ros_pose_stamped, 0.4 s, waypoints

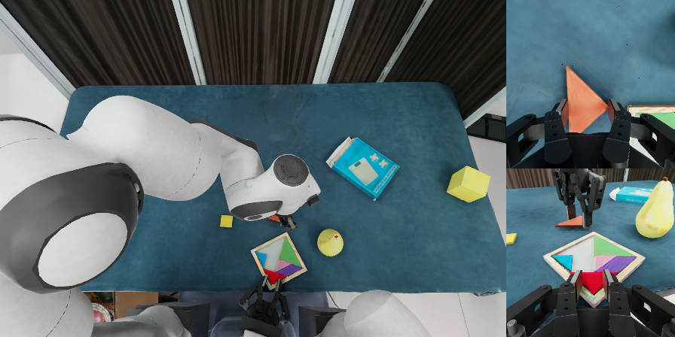R 133 -47 26, 87 -25 -42, -27 -96 1, 27. L 325 -71 26, -1 0 -100, -88 -47 1, 46. Camera 103 -9 866, 40 2 -91, 3 -100 -1
right_pose: {position: {x: 0.1330, y: -0.0471, z: 0.0255}, orientation: {x: 0.834, y: -0.113, z: 0.534, w: 0.078}}
right_gripper: {position: 0.0268}
left_pose: {position: {x: 0.3248, y: -0.0706, z: 0.0256}, orientation: {x: 0.858, y: -0.514, z: -0.002, w: 0.003}}
left_gripper: {position: 0.0462}

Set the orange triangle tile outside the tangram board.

right_pose: {position: {x: 0.1230, y: -0.0475, z: -0.0025}, orientation: {x: 0.855, y: -0.118, z: 0.499, w: 0.077}}
right_gripper: {position: 0.0267}
left_pose: {position: {x: 0.3243, y: -0.0700, z: 0.0282}, orientation: {x: 0.863, y: -0.505, z: -0.001, w: 0.000}}
left_gripper: {position: 0.0061}
